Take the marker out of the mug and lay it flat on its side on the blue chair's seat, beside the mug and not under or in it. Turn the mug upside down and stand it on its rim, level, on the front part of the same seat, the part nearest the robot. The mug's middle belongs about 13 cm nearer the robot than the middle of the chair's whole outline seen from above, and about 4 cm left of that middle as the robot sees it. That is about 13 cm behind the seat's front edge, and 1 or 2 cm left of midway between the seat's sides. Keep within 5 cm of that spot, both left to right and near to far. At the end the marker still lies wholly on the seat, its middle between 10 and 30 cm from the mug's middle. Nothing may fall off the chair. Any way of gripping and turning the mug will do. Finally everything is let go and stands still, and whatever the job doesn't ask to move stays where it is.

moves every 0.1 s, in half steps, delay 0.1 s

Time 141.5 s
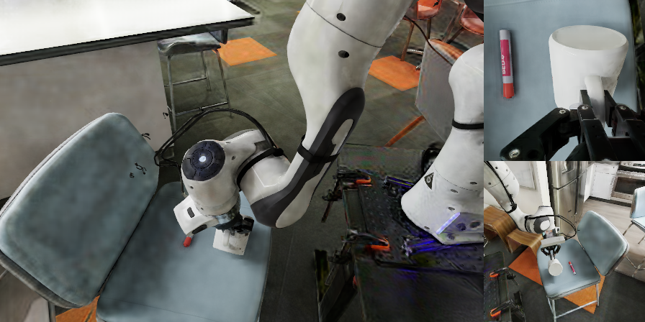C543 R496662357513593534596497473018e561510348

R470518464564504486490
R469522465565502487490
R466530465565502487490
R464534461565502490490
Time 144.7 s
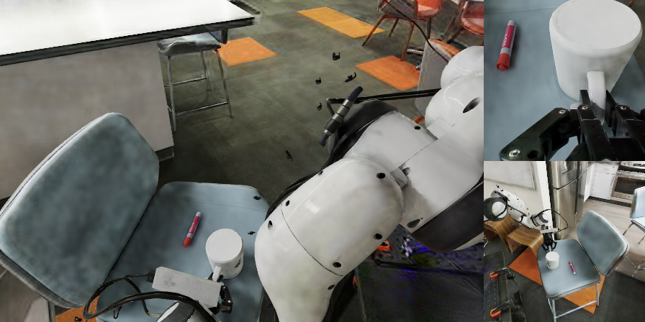C543 R489680336526554580596496472028e555566320

R488464474503502508524
R483428459503502508533
R482398445503504505524
R485366446505504504534
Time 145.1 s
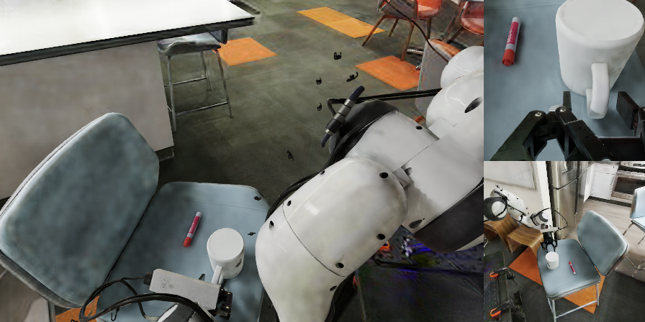C543 R487676332525555580596497472063e555564319

R489352448504504502525
R494360461504504502516
R499370472504504502507
R506410487
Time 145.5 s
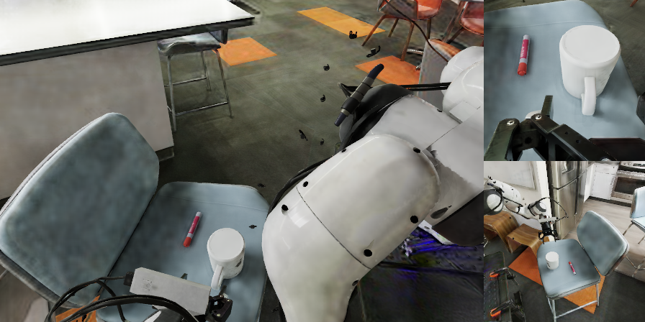C543 R484657325524556580596498472089e556557318

R511444498504504502500
R514468503506504501500
R515478505506504501500
R512480504506504501500
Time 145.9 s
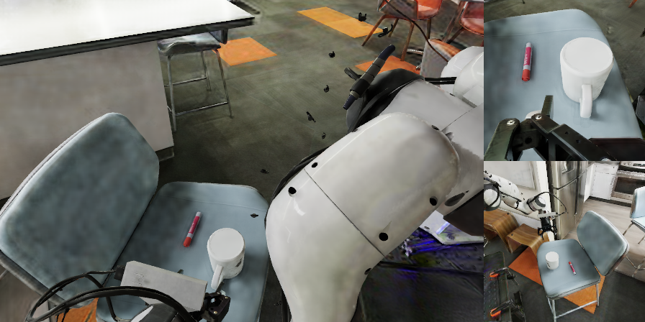C543 R484653324525556579596498472089e557553318

R511478503506502501500
R507478500
R506482498
R503486501
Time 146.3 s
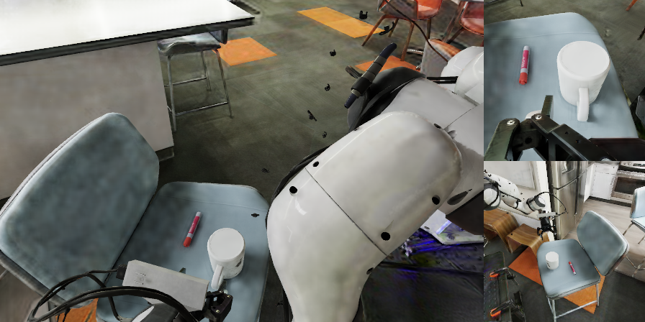C543 R485651324526555580596497471089e557552317

R501494502
hold
R498502504
R495502503
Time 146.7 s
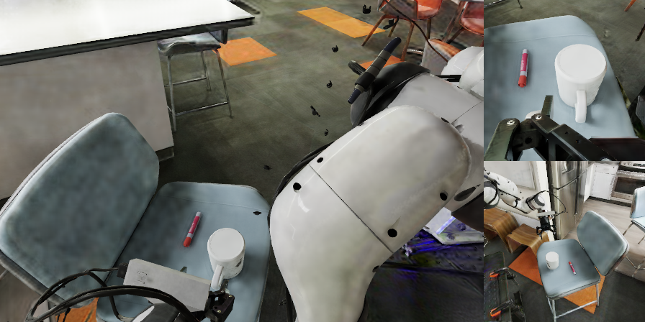C543 R486650324526554580595498470089e557551317

R494502502
R494502499
R496504498
R496504498
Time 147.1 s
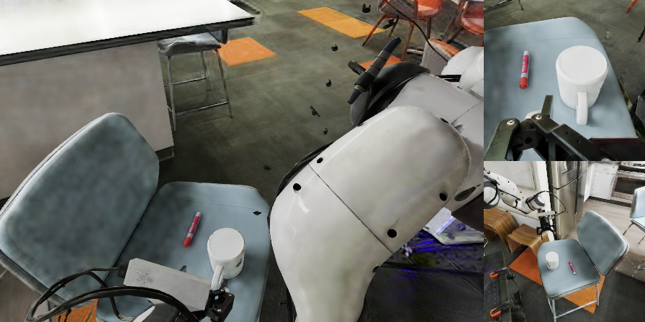C543 R485650325525554580596499471089e557551317

R497504499
R497504499
R497504499
R497504499
R497504499
R497504499
R497504499
R497504499
R497504499
R497504499
R497502499
R497502499
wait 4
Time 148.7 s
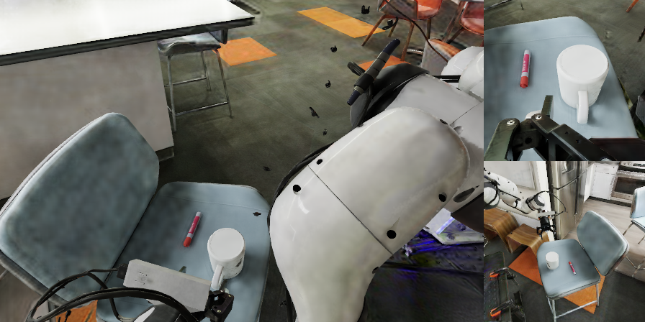C543 R485650325525554580596499471089e557551317

hold
hold
hold
hold
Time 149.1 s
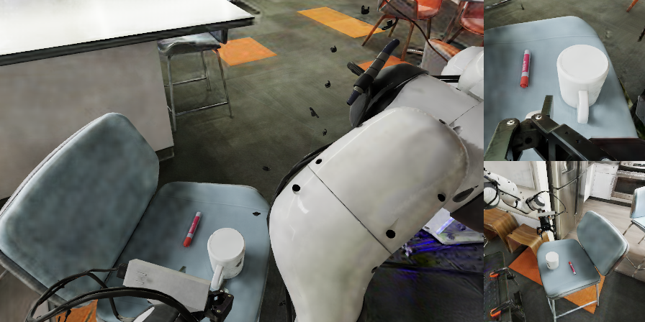C543 R485650325525554580596499471089e557551317

done
